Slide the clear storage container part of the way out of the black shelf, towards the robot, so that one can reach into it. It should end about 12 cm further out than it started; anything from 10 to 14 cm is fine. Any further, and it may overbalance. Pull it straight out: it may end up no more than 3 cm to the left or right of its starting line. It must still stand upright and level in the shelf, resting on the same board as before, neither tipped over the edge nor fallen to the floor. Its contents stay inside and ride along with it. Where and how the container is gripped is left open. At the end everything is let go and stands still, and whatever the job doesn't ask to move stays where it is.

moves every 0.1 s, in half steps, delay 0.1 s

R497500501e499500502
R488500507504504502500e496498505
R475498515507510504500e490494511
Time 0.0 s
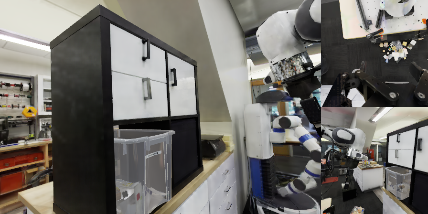C497 R610520353533594495435519426088e673425278

R455498525513518509500e485492517
R434496535518524513500e478488527
R416492544522530515500e470484534
R400490549523536518500e461480543
R386490556523542522500e453478551
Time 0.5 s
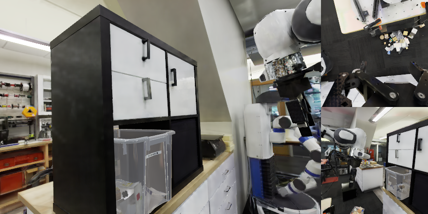C497 R599519360524597503423521440088e670424281

R374490558523548525500e447478554
R362490559522552528500e442478559
R353488559520556532500e437480560
R346486560518560536500e433482563
R342484559517562537500e430486561
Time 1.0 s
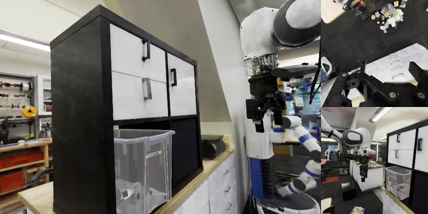C497 R578517369509599512406513467088e663421289

R339484557514562540500e427488562
R338484554510562543500e425492561
R338484550508562544500e424496559
R339482546505562545500e424498556
R344482542500560545500e424502554
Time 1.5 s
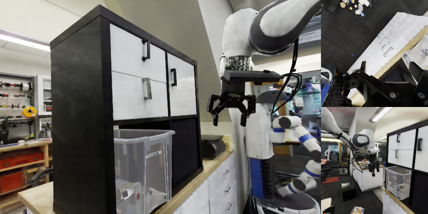C497 R547514379487596523401485508088e651420298

R348482537498556546500e426504551
R357482533494552544500e431508546
R368484529493550541500e432510543
R379484525492546539500e439510539
R389486522491540536500e444512533
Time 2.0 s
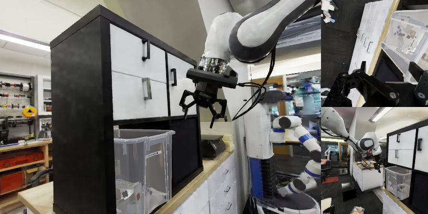C497 R524511383470591528416461537088e641420305

R403486517490534533500e450510529
R421488515491530527500e457510524
R438488512493524523500e467508517
R454490508494516517500e476506513
R468492507497510512500e485504508
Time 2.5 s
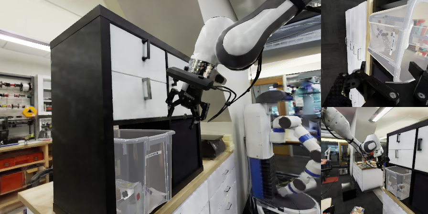C497 R513510385462587530428452549088e635421308

R479492503496506507500
R485492504497506505500
R488492503498504504500
R488494503
R488496501
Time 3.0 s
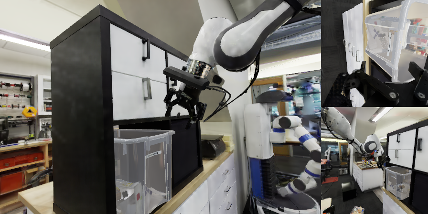C497 R512510385461587530429451551088e634422309

R490496502
R493498501
R497500501
R499500502
hold
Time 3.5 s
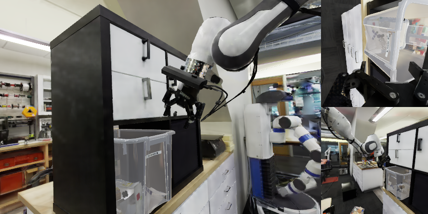C497 R510509385460587530430450552088e633422310

hold
hold
R479512516500500500476
R456524530500498500476
R452526534500498500479
R445536540500498500489
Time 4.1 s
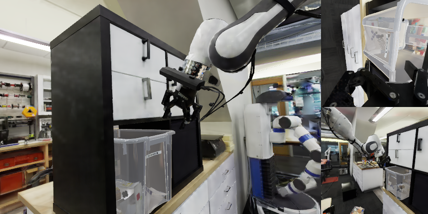C497 R507511387460587529431450552065e630423312

R447538541
R450536538
R463526531
R470522525
R478518523503496499500
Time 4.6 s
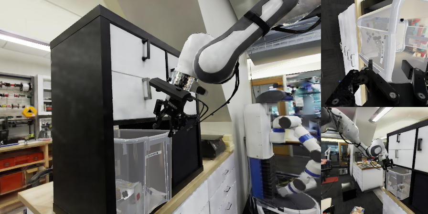C497 R499518392460587529431451553064e621427317

R481516520
R485514517
R488512516
R488512516503494499495
R490514515503494499495
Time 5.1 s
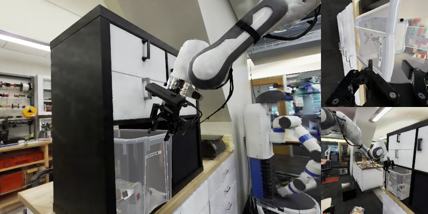C497 R496521394460587529431451552062e617429319

R491512513
R495510511503496499490
R496506507503496499490
R497502505503496499478
R500498504503496499486
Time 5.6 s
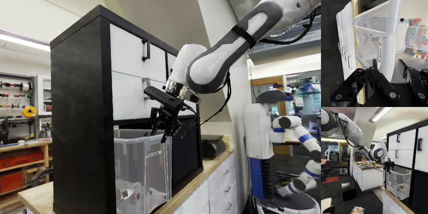C497 R495523395460587529431450552046e616430320

R500498504503496499489
R500498504
R501498503
R503500504
hold
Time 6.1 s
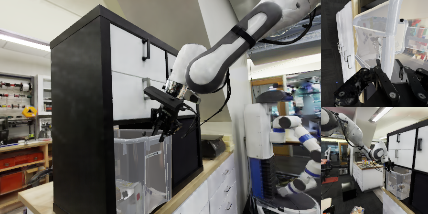C497 R495522396459587529430450551035e616431321

hold
hold
hold
hold
R500500500500500500466
